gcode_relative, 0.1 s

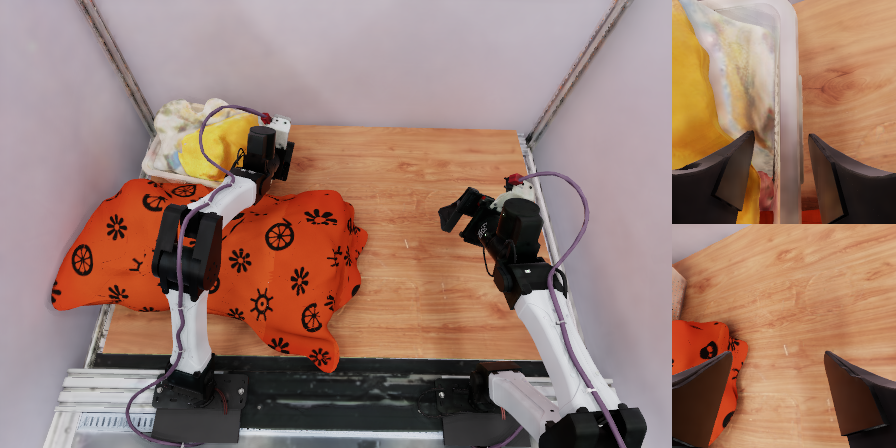R 338 -249 216, 88 14 -44, -6 -91 -41, 88. L 566 190 94, 84 -8 -54, -19 -97 -16, 53. Camera -111 28 985, 48 -1 -88, 1 -100 2

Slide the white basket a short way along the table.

T2 G91 G1 X0.2 Y1.2 Z-0.3 A0.0 B0.0 C0.0 S51.6
